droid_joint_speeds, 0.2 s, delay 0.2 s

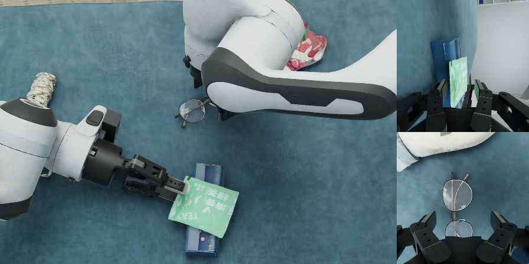R joints 144 -73 -110 -99 -75 111 73, 606 -34 37, -1 -1 -100, -87 -49 1, 80. L joints 24 44 -22 -122 -54 108 22, 418 40 54, -34 -91 -24, -9 -22 97, 43. Camera 105 15 885, 45 -2 -89, -5 -100 0

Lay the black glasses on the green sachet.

[0.00, 0.00, 0.01, 0.01, 0.02, -0.01, 0.00, 0.05, 0.11, -0.24, 0.02, 0.00, 0.07, -0.26, -0.11, 0.50]
